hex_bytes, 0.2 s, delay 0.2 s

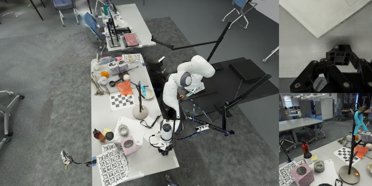R 231 1274 196, 6 93 -37, 99 0 16, 50. Camera 1298, 0 83 55, 100 0 0

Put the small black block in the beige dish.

8027FD7FB800800800E1B
